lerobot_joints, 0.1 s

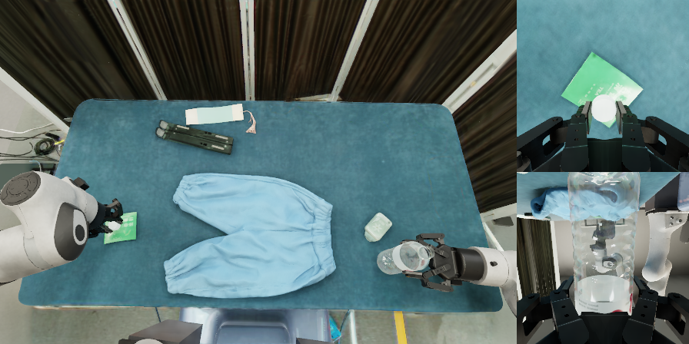R joints -113 72 62 -121 3 93 15, 348 -373 152, -2 100 -1, -100 -2 4, 59. L joints 47 2 -21 -158 1 159 -72, 347 420 71, -1 -1 -100, 79 -61 0, 27. Camera 250 -14 868, 36 5 -93, 13 -99 0
{"right_j1.pos": -112.6, "right_j2.pos": 72.0, "right_j3.pos": 62.4, "right_j4.pos": -121.4, "right_j5.pos": 3.2, "right_j6.pos": 92.8, "right_j7.pos": 14.6, "right_grip.pos": 70, "left_j1.pos": 47.5, "left_j2.pos": 1.8, "left_j3.pos": -21.2, "left_j4.pos": -158.2, "left_j5.pos": 1.2, "left_j6.pos": 159.3, "left_j7.pos": -71.8, "left_grip.pos": 32}

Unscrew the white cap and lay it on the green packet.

{"right_j1.pos": -111.6, "right_j2.pos": 73.9, "right_j3.pos": 60.5, "right_j4.pos": -118.7, "right_j5.pos": 1.5, "right_j6.pos": 90.6, "right_j7.pos": 11.9, "right_grip.pos": 23, "left_j1.pos": 47.1, "left_j2.pos": 6.5, "left_j3.pos": -19.0, "left_j4.pos": -157.2, "left_j5.pos": 8.1, "left_j6.pos": 162.9, "left_j7.pos": -77.0, "left_grip.pos": 1}
